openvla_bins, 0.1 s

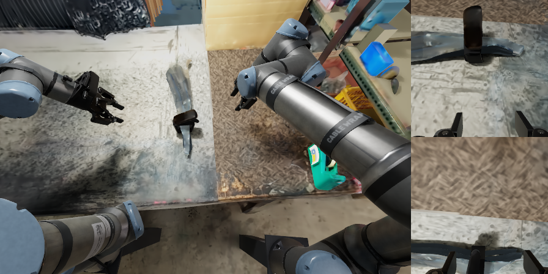R 123 -145 709, -40 48 78, 16 87 -46, 75. L -328 -88 659, 55 30 78, 16 88 -45, 61. Camera 761, 0 -45 -89

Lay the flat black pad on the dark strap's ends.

128 128 128 128 128 128 217 128 128 128 128 128 128 177
